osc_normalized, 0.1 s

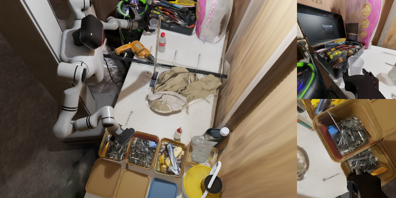R 146 -401 71, 3 4 -100, -72 -69 -5, 22. L 392 424 57, 83 29 -48, 33 -95 0, 64. Camera 286 -801 1327, 3 45 -89, 100 -7 0

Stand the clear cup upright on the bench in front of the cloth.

[0.000, 0.000, 0.000, 0.000, 0.000, 0.000, 0.31, 0.008, 0.002, 0.000, 0.000, 0.000, 0.000, -1.00]
